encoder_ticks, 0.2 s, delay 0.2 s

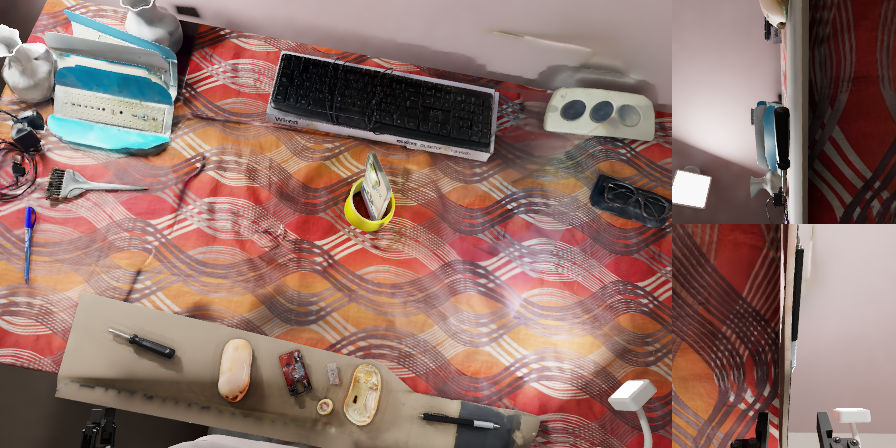R joints -66 0 7 -76 -81 -3 -79, 40 -304 12, 98 -19 0, 0 0 100, 35. L joints 64 9 -1 -73 72 -3 79, 42 325 14, 98 18 0, 0 -1 -100, 36. Camera 156 18 850, 33 -1 -95, 17 -98 7
1292,2048,2127,1183,1123,2010,1150,35,2775,2153,2033,1218,2872,2018,2952,36

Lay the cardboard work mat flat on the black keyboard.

1304,2069,2103,1182,1140,2024,1164,35,2758,2151,2034,1218,2874,2022,2933,36
